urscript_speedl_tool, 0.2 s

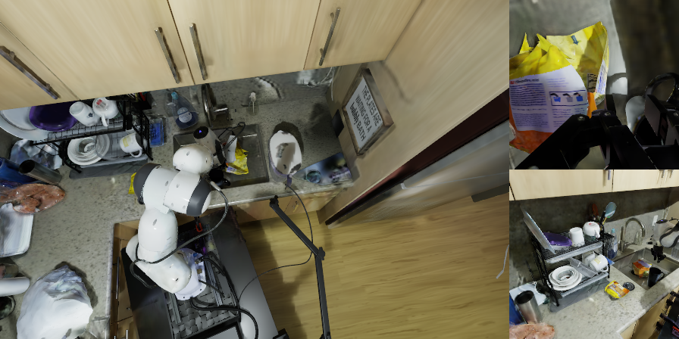R -156 1256 536, 20 98 0, -10 3 -99, 35. Camera 1464, 0 93 37, 100 0 0

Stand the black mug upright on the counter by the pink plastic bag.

speedl(in_tool([-0.096, 0.016, -0.007, -0.10, 0.00, -0.12]), a=5)
rq_move(153)
